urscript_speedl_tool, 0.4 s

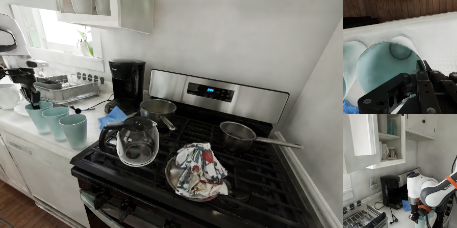R -575 316 574, 10 99 -5, -87 11 48, 3. Camera 423, 5 44 90, 99 -11 0

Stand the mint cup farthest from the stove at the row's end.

speedl(in_tool([0.004, 0.000, 0.004, 0.01, 0.02, 0.01]), a=5)
rq_move(175)
